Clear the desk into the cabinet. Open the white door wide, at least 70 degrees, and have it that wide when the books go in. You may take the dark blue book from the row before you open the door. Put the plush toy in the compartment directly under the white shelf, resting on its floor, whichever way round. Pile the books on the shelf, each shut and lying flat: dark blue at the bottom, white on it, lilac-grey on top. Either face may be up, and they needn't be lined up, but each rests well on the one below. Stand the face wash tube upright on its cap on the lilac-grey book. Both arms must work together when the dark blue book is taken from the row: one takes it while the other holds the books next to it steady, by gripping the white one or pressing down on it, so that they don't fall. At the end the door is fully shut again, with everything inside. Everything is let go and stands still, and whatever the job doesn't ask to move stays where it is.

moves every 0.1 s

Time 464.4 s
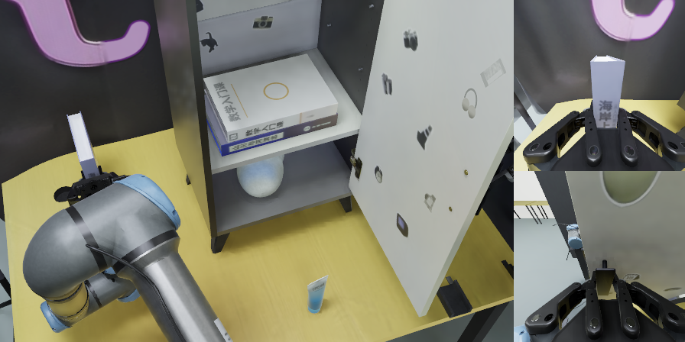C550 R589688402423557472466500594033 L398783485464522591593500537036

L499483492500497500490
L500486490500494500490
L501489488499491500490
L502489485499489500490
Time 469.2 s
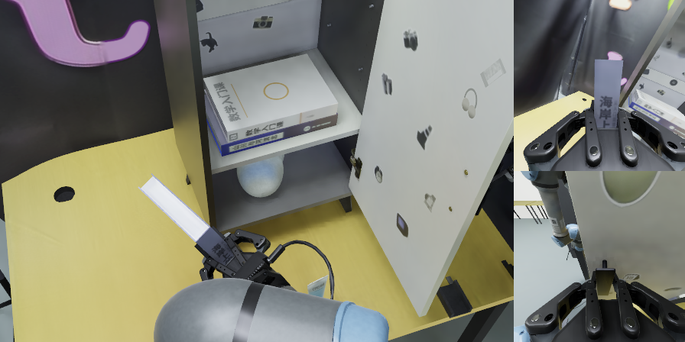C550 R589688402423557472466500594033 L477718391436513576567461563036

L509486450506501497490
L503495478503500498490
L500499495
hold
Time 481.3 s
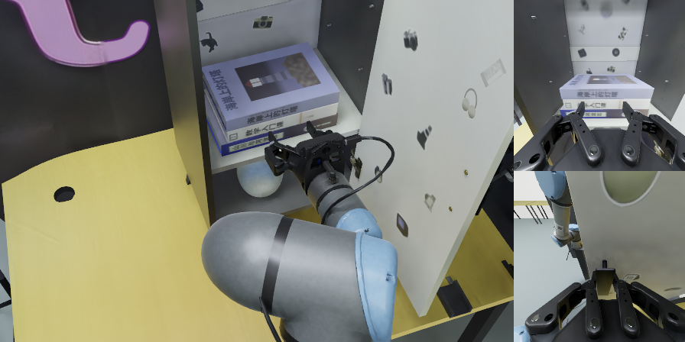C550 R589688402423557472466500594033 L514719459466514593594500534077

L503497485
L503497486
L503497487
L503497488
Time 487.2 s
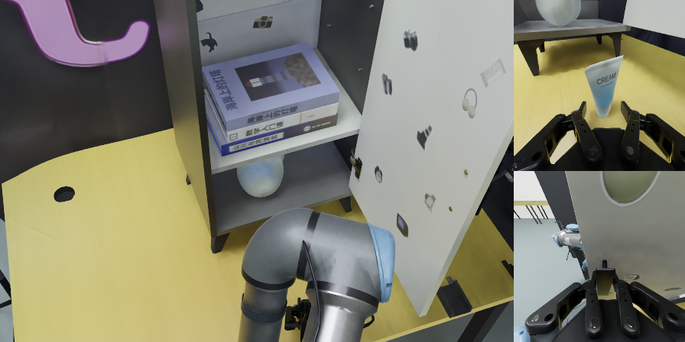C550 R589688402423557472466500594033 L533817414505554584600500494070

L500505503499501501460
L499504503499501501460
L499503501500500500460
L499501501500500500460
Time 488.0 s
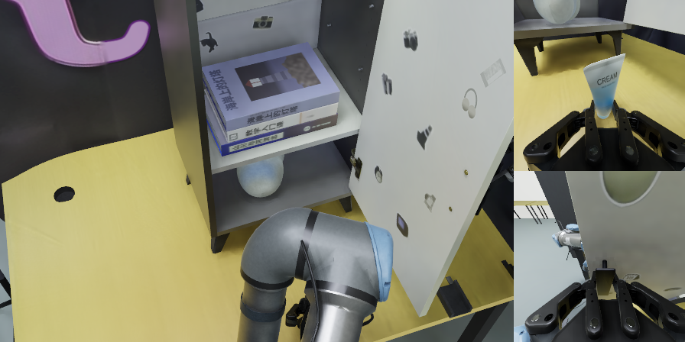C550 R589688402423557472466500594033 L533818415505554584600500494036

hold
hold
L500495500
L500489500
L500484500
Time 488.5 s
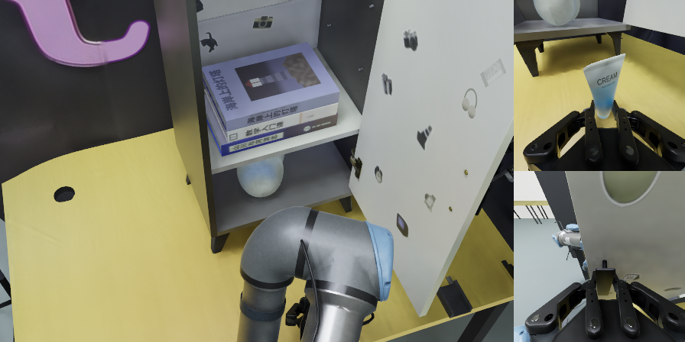C550 R589688402423557472466500594033 L532816415505555584600500494036

L500482500
L500482500
L500482501
L500488501
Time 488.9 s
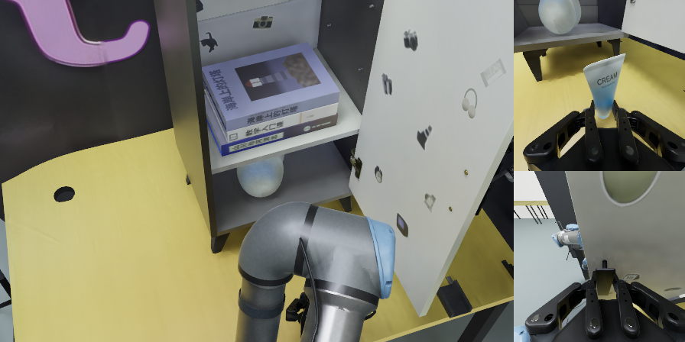C550 R589688402423557472466500594033 L532811415505555584600500494036

L500493501
L500498500
L500498501
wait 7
L500498502
L500494509
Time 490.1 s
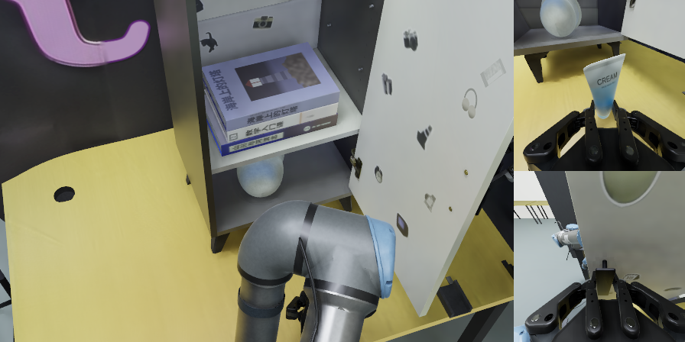C550 R589688402423557472466500594033 L532809416505554584600500494036

L499488518500499500490
L499480528
L497472536500498500490
L496463543500497500490
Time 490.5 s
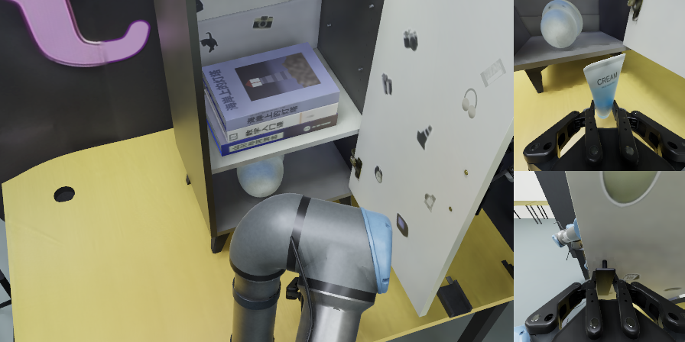C550 R589688402423557472466500594033 L532801426504554584600500495036

L494454547500497500490
L491444548500497500490
L488435548500497500490
L486427546500496500490
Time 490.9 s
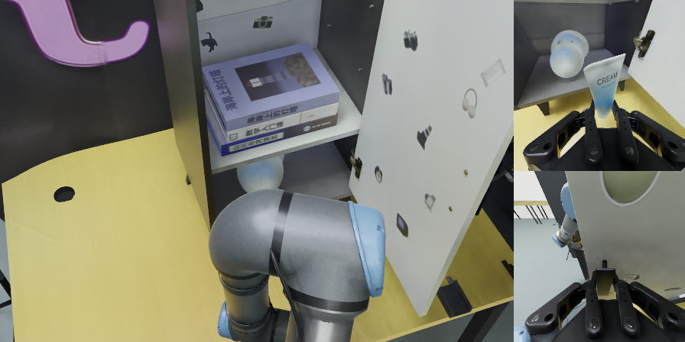C550 R589688402423557472466500594033 L529781444501554584600500499036

L483420542500496500490
L480415535500496500490
L478411527500497500490
L478409519500497500490
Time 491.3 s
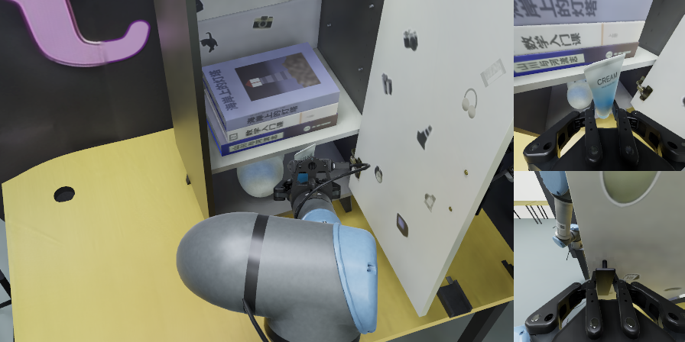C550 R589688402423557472466500594033 L523750456497554584600500504036

L477409511500497500490
L478413503500497500490
L479419496500497500490
L481427491
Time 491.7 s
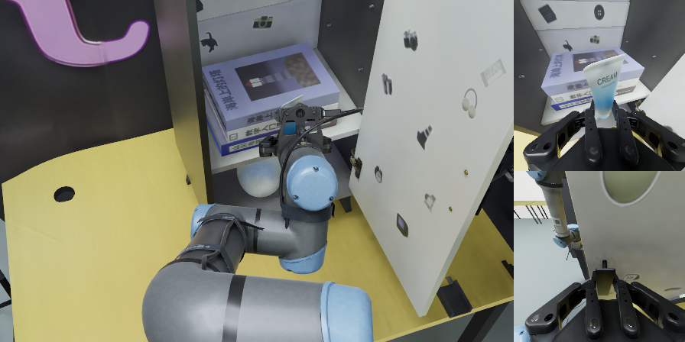C550 R589688402423557472466500594033 L515719457494554584600500508036

L483437489500498500490
L486450488
L490463489500498500490
L494478492
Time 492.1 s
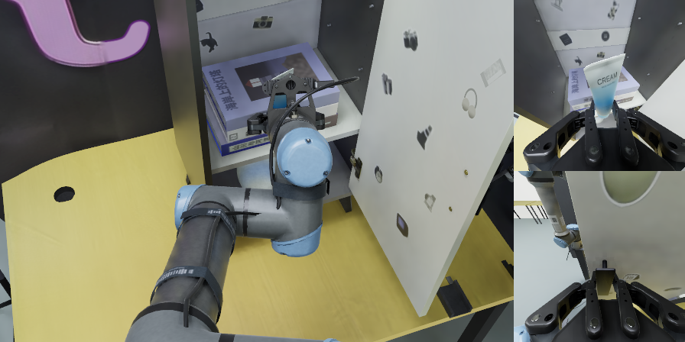C550 R589688402423557472466500594033 L510701453492554584600500510036

L497490497
hold
hold
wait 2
L499502506
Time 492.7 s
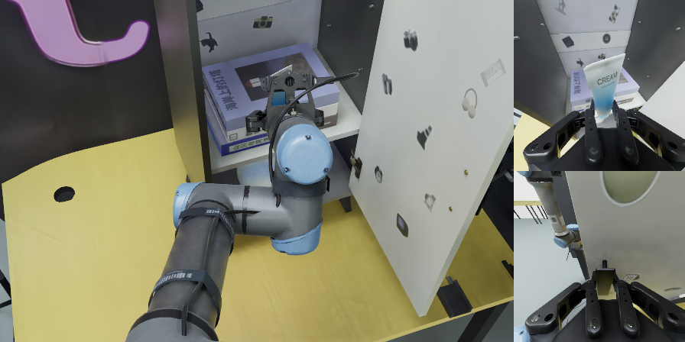C550 R589688402423557472466500594033 L509700453492554584599500510036

L498503512
L497504516
L497503516
L498502512
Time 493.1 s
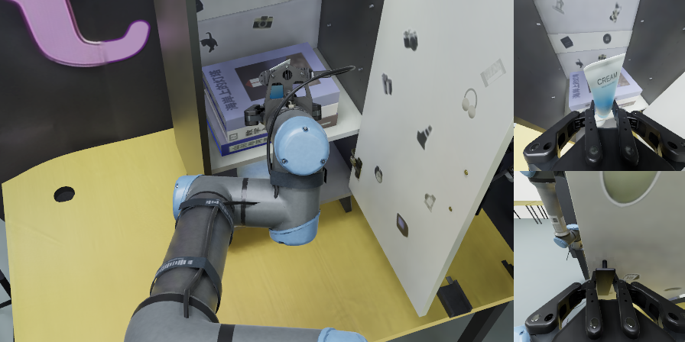C550 R589688402423557472466500594033 L509700458492554584599500510036

L498502513
L498503513
L497504517
L497504516
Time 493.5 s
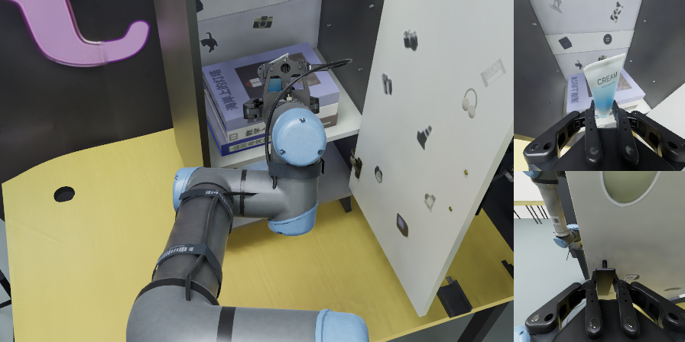C550 R589688402423557472466500594033 L508701463492554584599500510036

L498503512
L498503512
L498503513
L497504517
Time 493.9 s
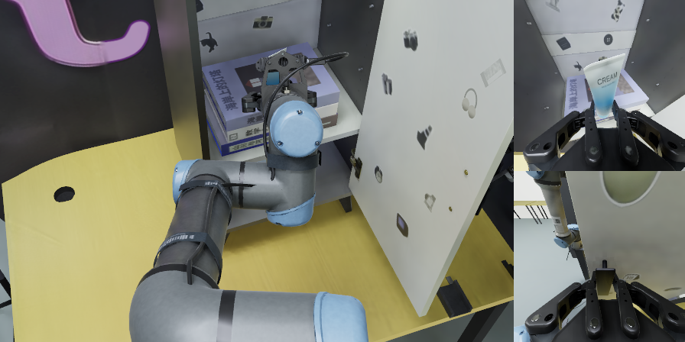C550 R589688402423557472466500594033 L507702468492554584599500510036

L497504516
L497503512
L498503512
L498503513
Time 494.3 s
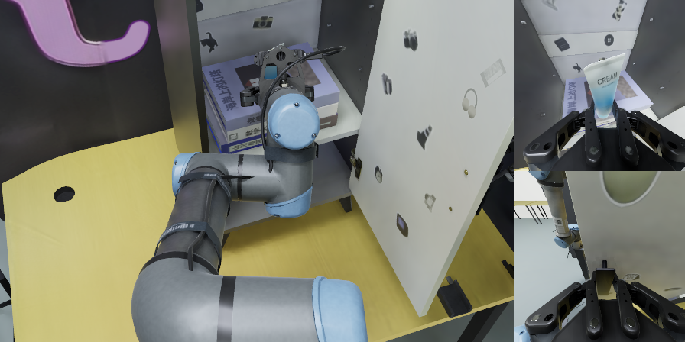C550 R589688402423557472466500594033 L507703472492554584599500510036

L497504517
L497504516
L498504512
L498506511
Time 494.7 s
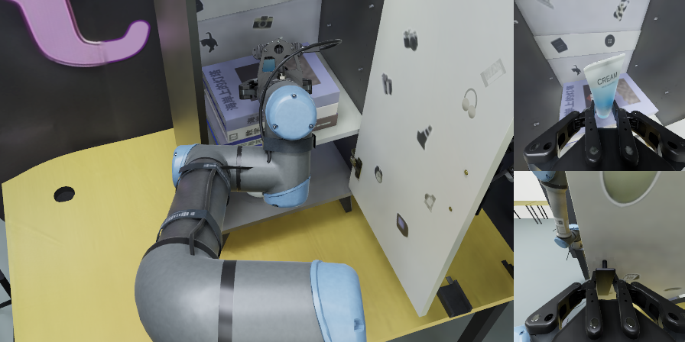C550 R589688402423557472466500594033 L506704478492554584599500510036

L497507512
L497508516
L498508516
L499506510
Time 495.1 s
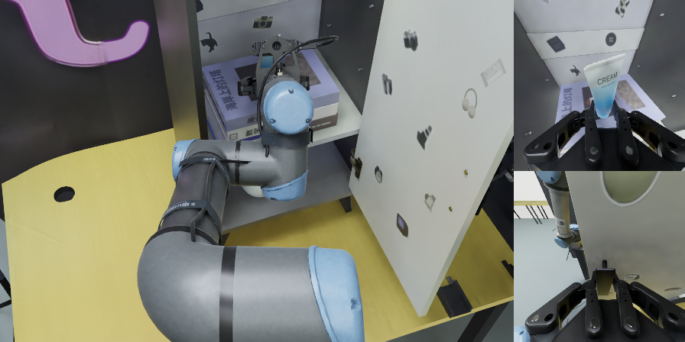C550 R589688402423557472466500594033 L505706483492554584599500510036

L499505505
L499504502
L499505502
L500504502
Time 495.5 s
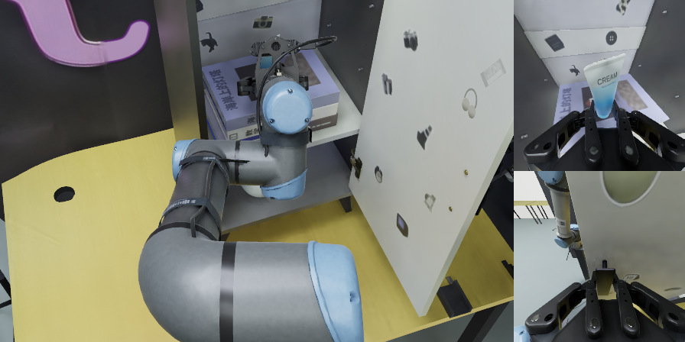C550 R589688402423557472466500594033 L505707484492554584599500510036

L500503501
L500503501
L500502501
L500503501
L500502500499500500534
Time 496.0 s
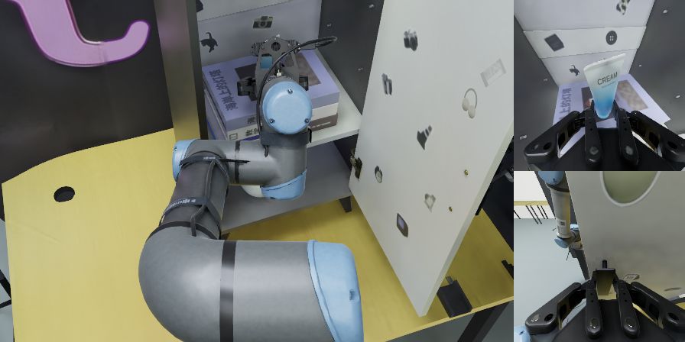C550 R589688402423557472466500594033 L505707484492554584599500510036

L500502500499500500534
L500502500499500500534
L500500500500500500529
L500500500500500500516
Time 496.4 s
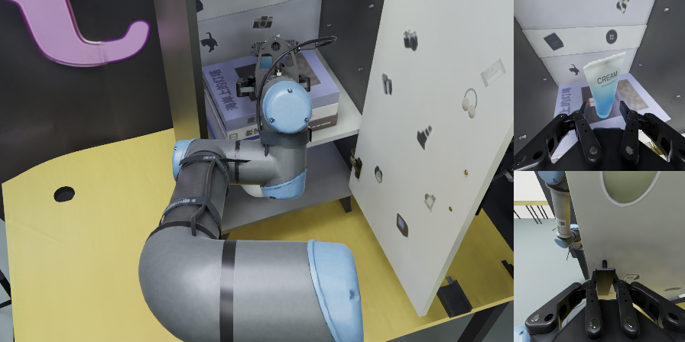C550 R589688402423557472466500594033 L505708484492555583599500510068

hold
L501497495
L501494490
L502491485
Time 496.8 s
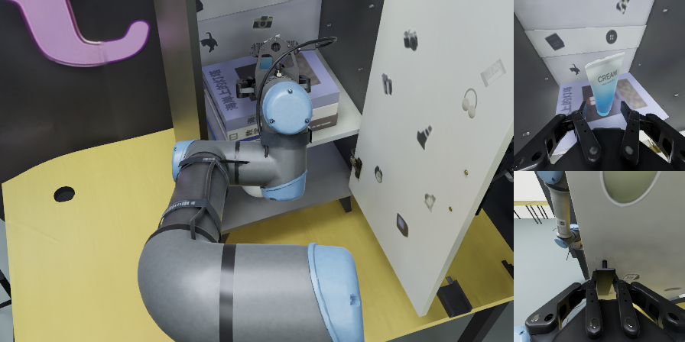C550 R589688402423557472466500594033 L505707482492555583599500510070

L503490485
L503492489
L502492489
L502492488
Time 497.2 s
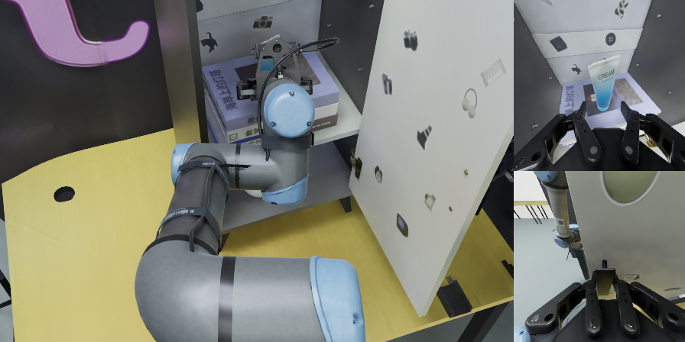C550 R589688402423557472466500594033 L505704478492555583599500510070

L503491485
L503491485
L502493488
L502493488
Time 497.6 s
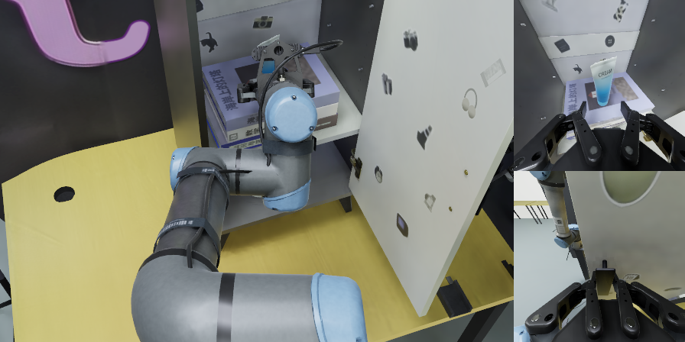C550 R589688402423557472466500594033 L506702474492555583599500510070

L502494487
L503493484
L502493484
L502495488
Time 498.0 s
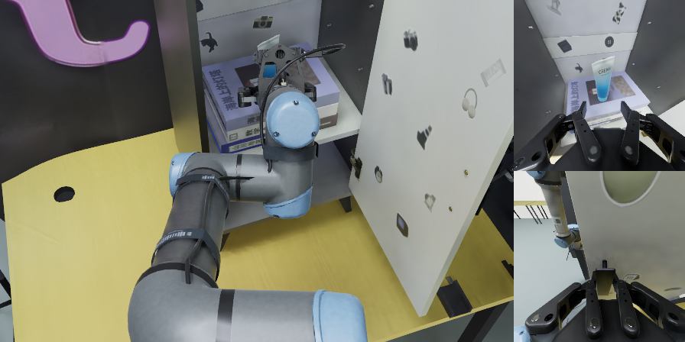C550 R589688402423557472466500594033 L506700468492555583599500510070

L502495488
L502496486
L503494483
L502495483
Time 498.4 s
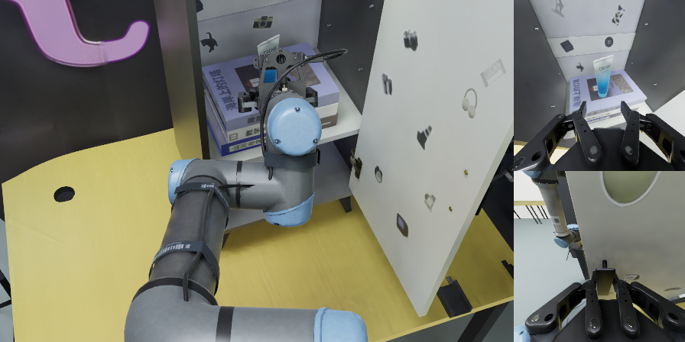C550 R589688402423557472466500594033 L506698463492555583599500510070

L502496488
L502497488
L502496488
L502496486
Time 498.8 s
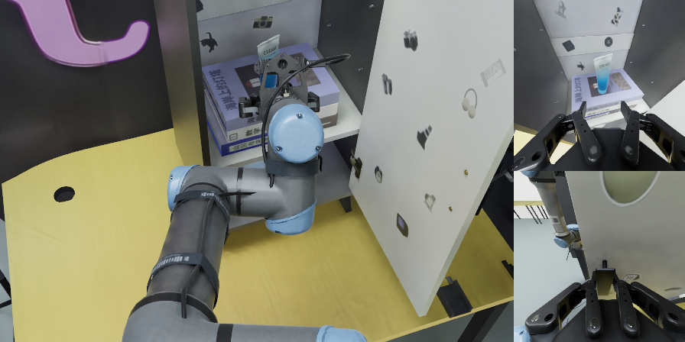C550 R589688402423557472466500594033 L507697459492555583599500510070

L501496487
L502497488
L502497489
L502494489
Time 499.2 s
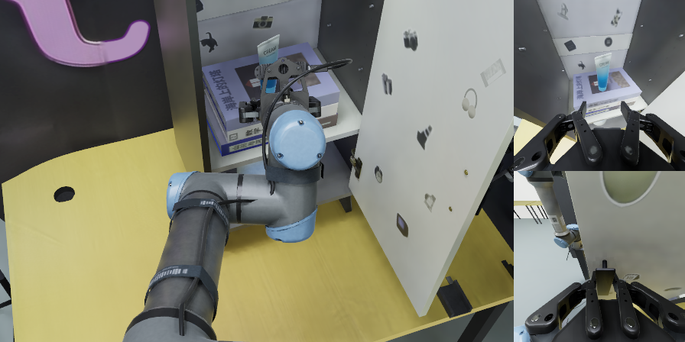C550 R589688402423557472466500594033 L507696455492555583599500510070

L501490489
L502487488
L502487488
L502488488
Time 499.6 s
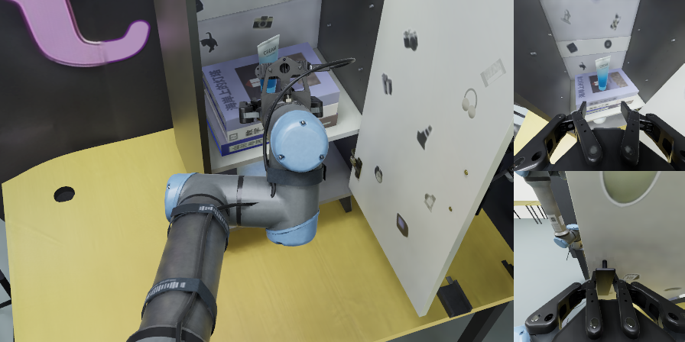C550 R589688402423557472466500594033 L507692451492555583599500510070

L501493492
L501497496
hold
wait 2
R496500497 L499500495
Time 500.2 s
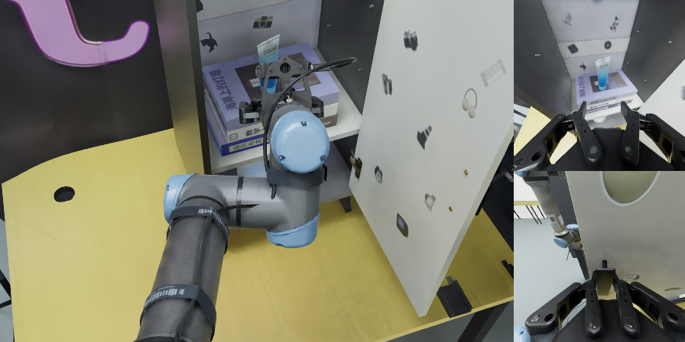C550 R589688402423557472466500594033 L507691450492555583599500510070

R492500496499502500490 L497500491499499500500
R487500494500505500490 L496500487498498500500
R486500494500506500490 L495500487498498500500
R485500494500506500490 L496500487498498499500
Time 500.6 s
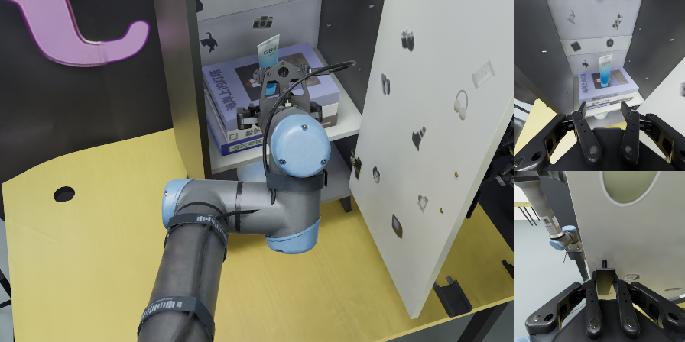C550 R584688400422557476471500596033 L506691446490557582599500512070

R490500495500504500490 L497500491
R489500496500504500490 L496500491498499499500
R488500496500505500490 L496501490
R484500494499506500490 L495501487498498500500
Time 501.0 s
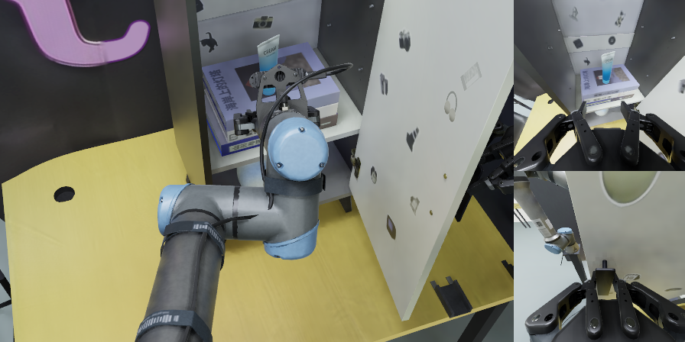C550 R580688399420557481477500597033 L505691442490558581599500513070

R484500495500506500490 L495501488
R484500495500506500490 L495500487498498500500
R487500496500505500490 L497500489
R487500496500505500490 L496500489498499499500
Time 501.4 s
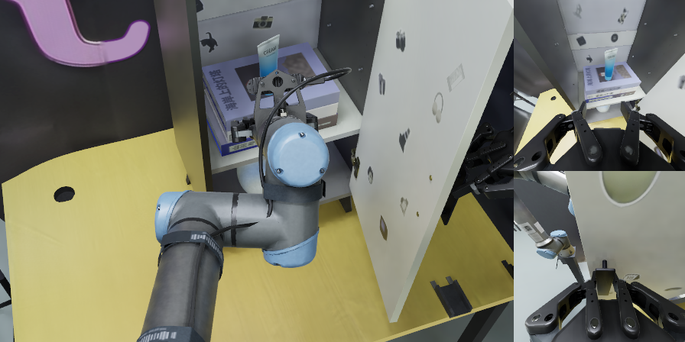C550 R574688398419558487484500599033 L503691438488560579599500515070

R486500497500505500490 L495501490498498499500
R484500496500506500490 L495501488497498499500
R484500497500506500490 L495501488498498500500
R484500497500506500490 L495500487498498500500
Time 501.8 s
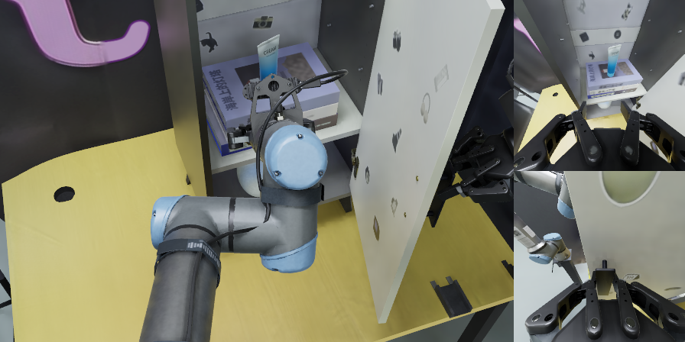C550 R569688397419558493491500600033 L502691434487562577599500517070

R484500497500505500490 L495500487
R484500497500505501490 L495500488498498499500
R484500498500505501490 L495501488
R484500498500506500490 L494501489498499499500
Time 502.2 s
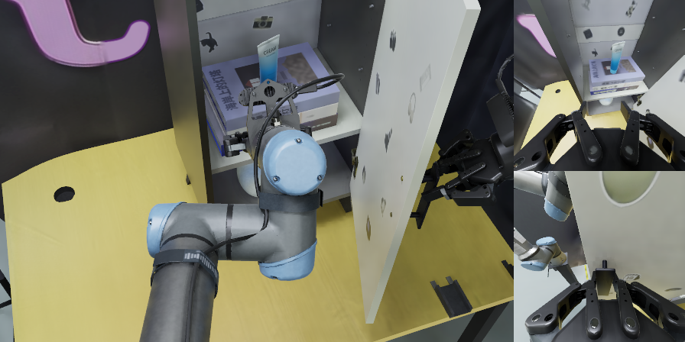C550 R563688396418557499498500600033 L500691429486564576598499519070

R484500499500506500490 L494501488498499500500
R484500499500506500490 L494501488497498500500
R483500499500506500490 L494500488498498500500
R483500499500506500490 L494500488498498499500
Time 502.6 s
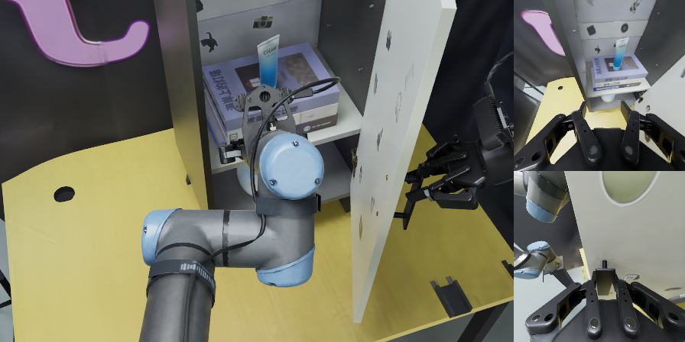C550 R557688396418557505506500600033 L498691425484566574598500521070

R484500499500506500490 L493500489
R484500500500505500490 L493501489498499499500
R484500500500505500490 L492501489
R483500501500505500490 L492501489498499500500
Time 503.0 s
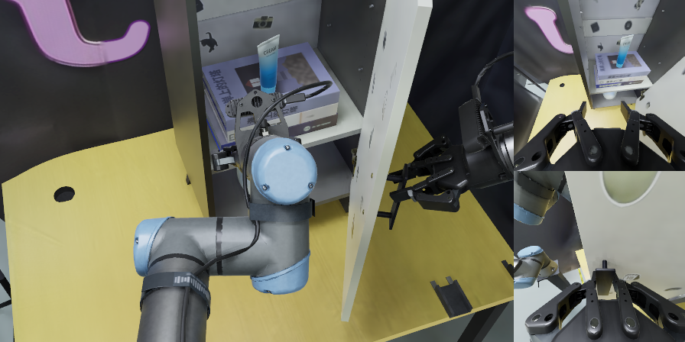C550 R551688397419557511513500599033 L495691421484567572598499522070

R483500501500506500490 L492501489498499500500
R483500501500506500490 L492500490497498500500
R483500501500506500490 L492500490
R484500501500506500490 L492500490498499499500
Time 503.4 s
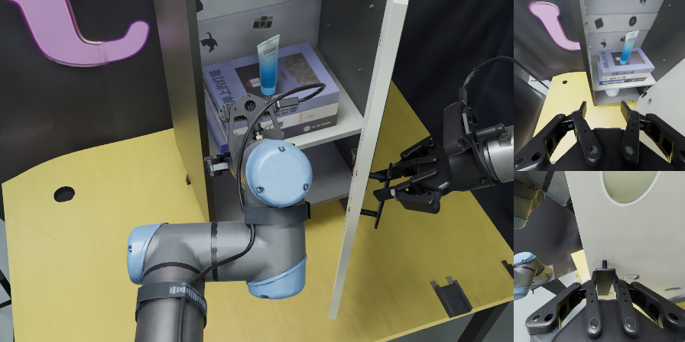C550 R545688398420557517521500598033 L492692418483570570597500524070

R484500502499506500490 L491500490
R484500502499506500490 L491501490498499499500
R483500503500506500490 L491501491
R483500503500506500490 L490500491498498500500
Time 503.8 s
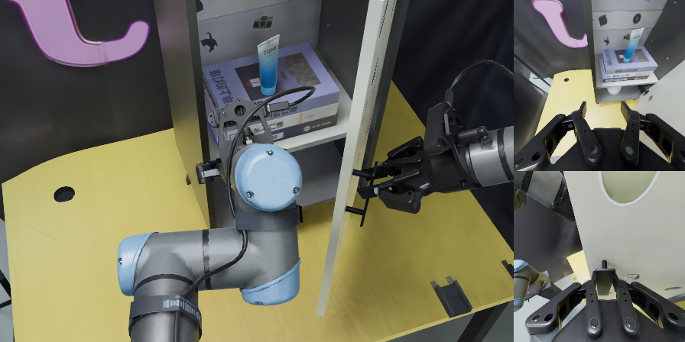C550 R540688399422558523528500596033 L489692414483571568597500525070

R483500503500505500490 L490500491
R484500503500505500490 L490501491498499500500
R484500503500506500490 L491500491
R484500504500506500490 L490500492498499499500
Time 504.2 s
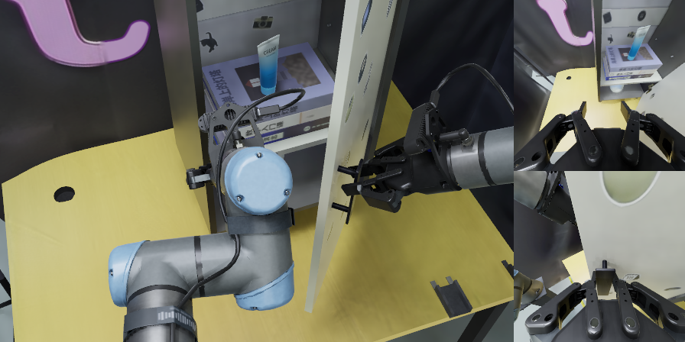C550 R534688400424557529535500594033 L485692411482572567597500526070

R484500504500506500490 L490500492
R484500505500505500490 L489501493
R484500505500506500490 L489500492499499500500
R484500505500506500490 L489501492
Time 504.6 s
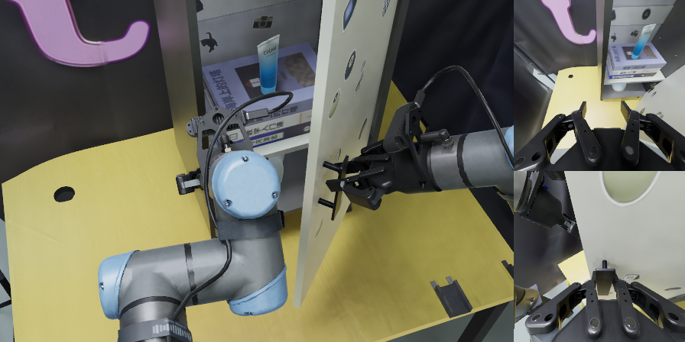C550 R528688403426557535542500591033 L482692408482573565596500527070

R484500505500506500490 L489500492498499499500
R485500505500505500490 L490499493
R485500506500505500490 L489500493498499499500
R485500506500506500490 L489499494
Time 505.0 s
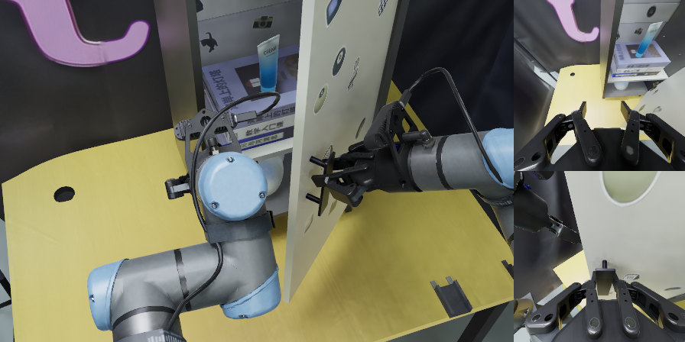C550 R523688405429557540548500587033 L478692406482575564596499528070

R485500507500506500490 L488501494
R485500507500506500490 L489499494499500500500
R485500507500506500490 L489501493
R485500508500506500490 L489500494498499500500
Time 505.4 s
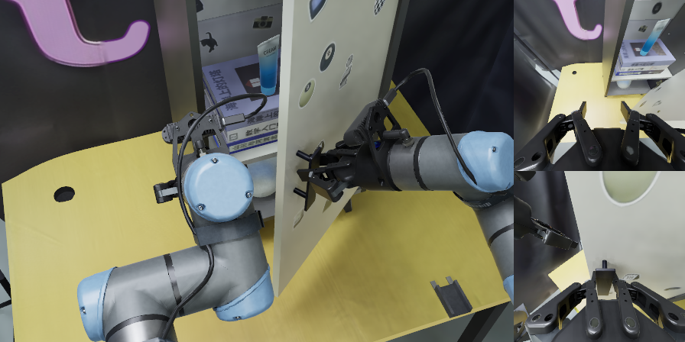C550 R518688408432557546555500583033 L474692404481576563596500529070

R486500507500506500490 L488500494
R486500507499505500490 L489500494
R486500508500506500490 L489499494499499499500
R486500509500505500490 L490500495
